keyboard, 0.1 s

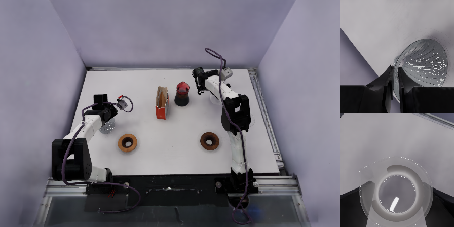R 292 840 664, 81 44 39, 44 -1 -90, 69. L -354 870 504, -14 80 58, 59 54 -60, 5. Camera 953, 0 86 51, 100 0 0

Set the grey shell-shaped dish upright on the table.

R> d1 f4 x42 L> d1 r11 x5
